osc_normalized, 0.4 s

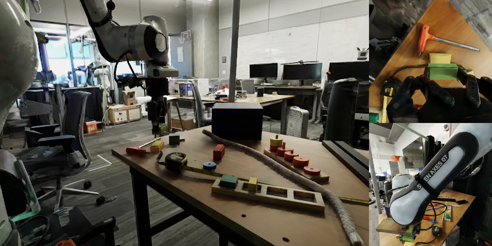R 479 326 79, -1 3 -100, 77 63 1, 64. Camera 61 -304 257, 63 75 -21, 76 -65 -3

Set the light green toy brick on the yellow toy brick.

[-0.009, 0.031, -0.152, 0.000, 0.001, -0.008, 0.41]
